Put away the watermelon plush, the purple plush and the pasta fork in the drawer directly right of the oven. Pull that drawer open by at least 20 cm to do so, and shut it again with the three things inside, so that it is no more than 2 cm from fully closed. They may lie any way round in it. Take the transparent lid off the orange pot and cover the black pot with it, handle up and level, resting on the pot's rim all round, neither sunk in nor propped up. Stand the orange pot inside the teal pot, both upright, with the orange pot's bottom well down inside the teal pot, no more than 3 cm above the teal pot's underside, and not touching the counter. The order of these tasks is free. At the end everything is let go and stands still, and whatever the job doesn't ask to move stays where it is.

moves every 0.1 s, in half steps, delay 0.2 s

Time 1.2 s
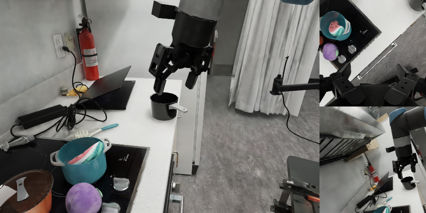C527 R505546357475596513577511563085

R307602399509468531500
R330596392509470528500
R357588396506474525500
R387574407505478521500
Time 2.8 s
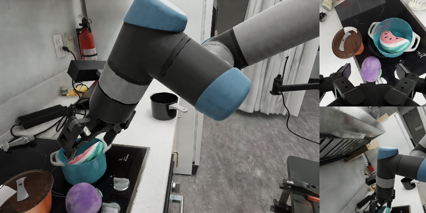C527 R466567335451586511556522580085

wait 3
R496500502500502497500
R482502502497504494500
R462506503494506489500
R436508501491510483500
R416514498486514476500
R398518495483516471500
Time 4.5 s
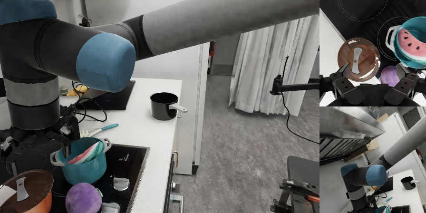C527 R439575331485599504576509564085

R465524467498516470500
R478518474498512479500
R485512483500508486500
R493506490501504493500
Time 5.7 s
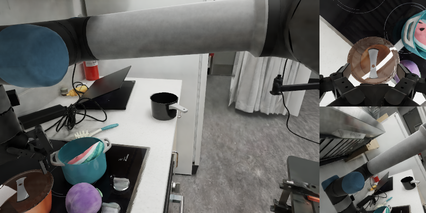C527 R432580325502600503583497556085

hold
R501500499500500500460
R501500499500500500460
R501500499500500500460
hold
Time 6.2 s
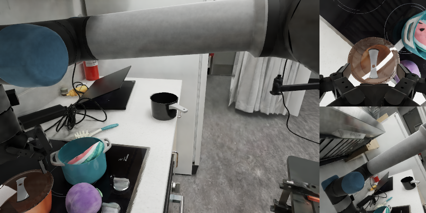C527 R432580325502600503583497556084

R501500501500500500460
R501500501500500500460
R500498500500500500460
R500498500500500500460
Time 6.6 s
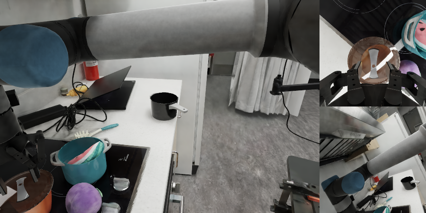C527 R432580325502600503583496556045

R500496500500500500470
R500498500500500500485
R500498500500500500488
R500498500500500500488
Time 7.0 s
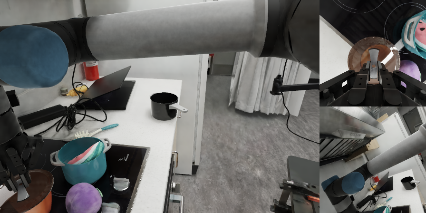C527 R432580325502600503583496556012

R500498500500500500488
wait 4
R503466506
R507434510499500501490
R523412525495498506490
R537400540489496509490
R534420537492496509490
R528446529492498506490
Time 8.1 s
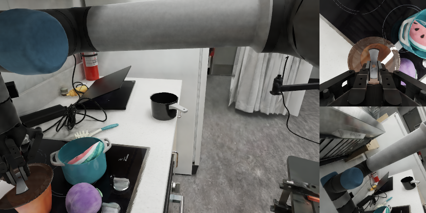C527 R434572326501600502582498557012

R518470519
R509488511
R504496507
R504500504
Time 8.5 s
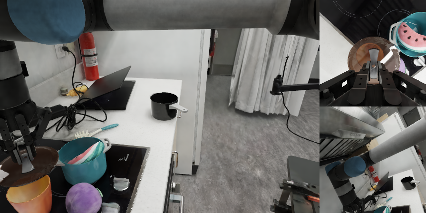C527 R437565329499600499582502558012

R503502503
R503502503
hold
hold
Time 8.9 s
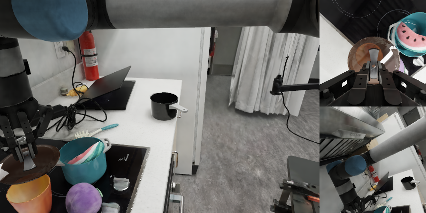C527 R437565330499600498582502557012

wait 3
R500500506501498501490
R506500525503496500490
R515502558503490500490
R527502594501486499490
R541504635501480499490
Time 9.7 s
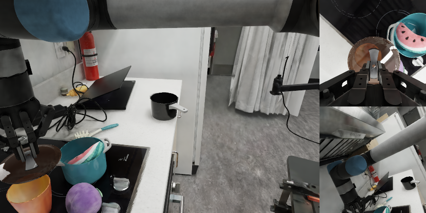C527 R438566332499600498581502558012

R559506671501474499490
R577506701503470497490
R598508726503466497490
R617510744501462496490
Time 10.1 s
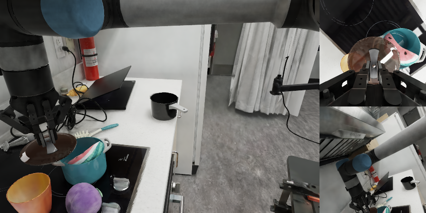C527 R443566348500600499576501565012

R597508689501470496490
R611508694501468496490
R628508700501464496490
R651510716498460496490
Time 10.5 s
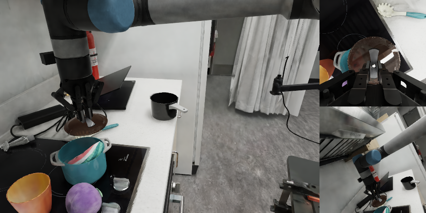C527 R455567374501600499566499575012

R626508673498468496490
R641510674498466496490
R654510672498466496490
R674512677498462496490
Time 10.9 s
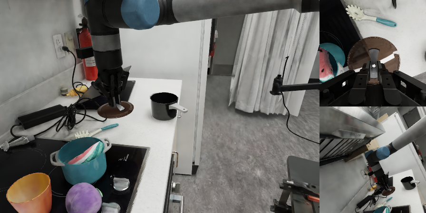C527 R471568397503600499554499584012

R688512676496460496490
R691514665496462496490
R686512647496464496490
R671512625496468496490
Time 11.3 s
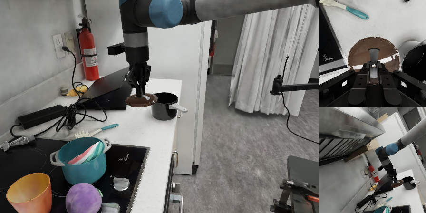C527 R492570418505600499540499592012

R650510603497472497490
R623508579497476497490
R590506557499484499490
R558504535499490499490
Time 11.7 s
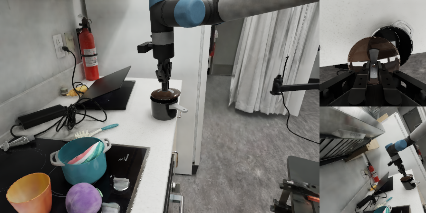C527 R511571433507600498528500596012

R533502520500494500490
R517502511
R509500505
R503500503
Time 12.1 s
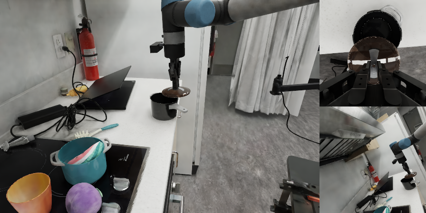C527 R518572437507600498524501597012

hold
hold
hold
R492506503
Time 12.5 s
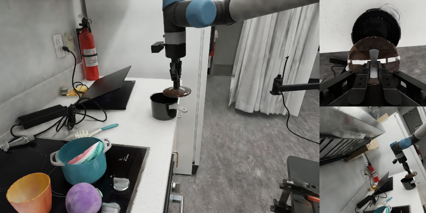C527 R518572438507600498523500597012

R480514506
R472518509
R465524511
R465524511
R466524510
R468524508
R468522508
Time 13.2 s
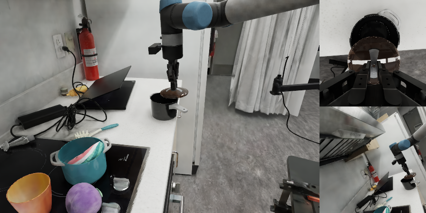C527 R515574439507600498523500597012

R469522507
R470520505
R473518505
R475518504
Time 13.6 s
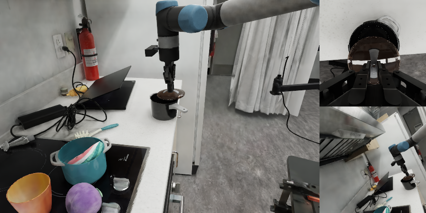C527 R512576440507600498523500597012

R477516504
R479516502
R482514502
R484514502
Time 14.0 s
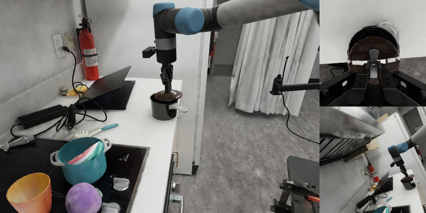C527 R510577441507600498523500597012

R486514500
R489514500
R489514500
R489512500
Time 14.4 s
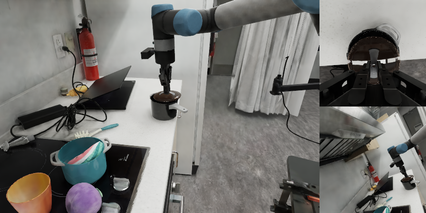C527 R509578441507600498523500597012

R487510499
R487508499
R487506499
R487506499
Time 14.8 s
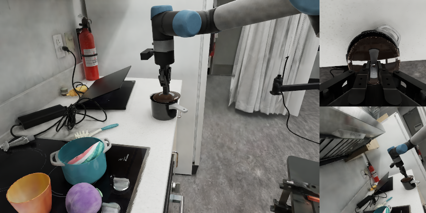C527 R508579442507600498523500597012

R486506498
R487506499
R486506498
R486506498
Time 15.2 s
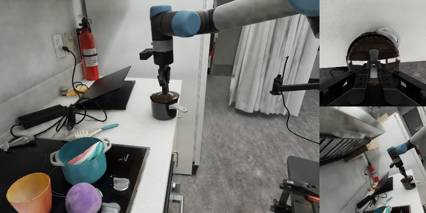C527 R507579442507600498523500597012

R487506499
R489508498499500504490
R489508498500500508490
R491510497500500511490
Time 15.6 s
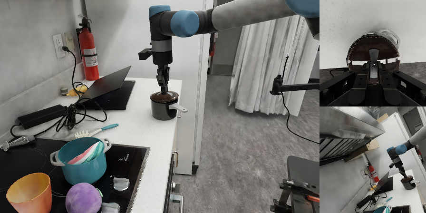C527 R507579442507600498523500597012

R494510497502500513490
R496506499502500510490
R497504497502500507490
hold
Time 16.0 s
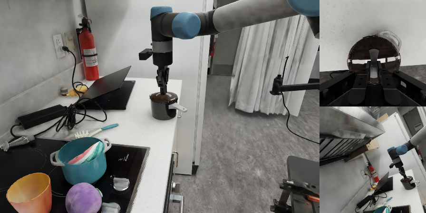C527 R506580442502600499523500597012

hold
hold
hold
hold
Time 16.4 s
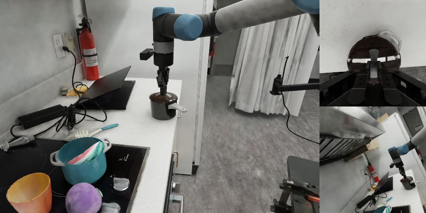C527 R506580442501600500523500597012

hold
hold
R500500500500500500527
R500500500500500500527
R500500500500500500527
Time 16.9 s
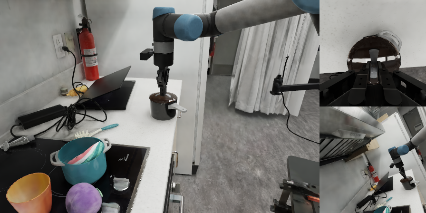C527 R505580441500600500523500597012

R500500500500500500527
R500500500500500500516
hold
hold
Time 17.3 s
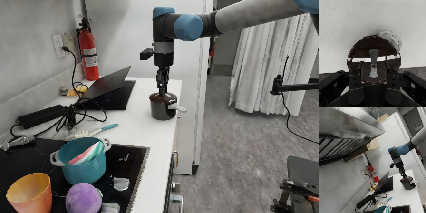C527 R505580441500600500523500597038

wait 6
R519470509509496503500
R536438517517492505500
R565420530530486506500
R588410541541482509500
R605410549550480511500
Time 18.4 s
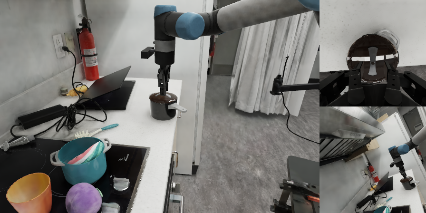C527 R508576443499600503521497598038

R614412554554478512500
R619414557557476512500
R621416556557476512500
R623416555557476512500
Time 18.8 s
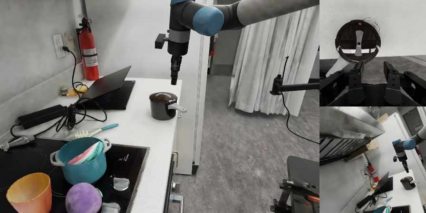C527 R520566449493597523513478597038

R623416555558476511500
R593436541544482508500
R565454528531488505500
R537474516519492504500
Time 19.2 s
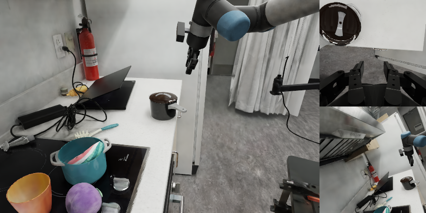C527 R534556455485589544506457590038

R519486506510496501500
R510494504
R504496501
hold
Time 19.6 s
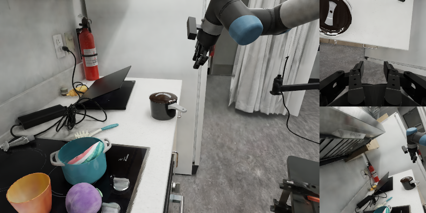C527 R539553457482585550503450587038

hold
hold
hold
hold
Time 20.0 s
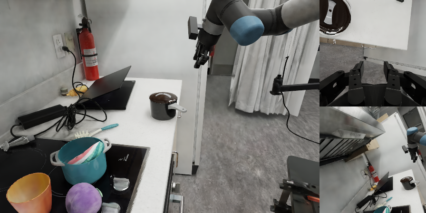C527 R539553457482584550503449586038

R499504504
R495510514501498501500
R490522529506494503500
R483536547510490504500
R478552567514486505500
R474570583520482505500
R473584596524478506500
R474598604530474506500
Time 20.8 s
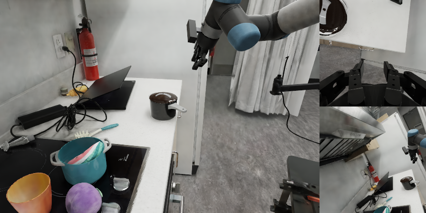C527 R537557463479582553500445584038

R477610607534472507500
R481620605538470506500
R486628599543468504500
R493636589545468501500
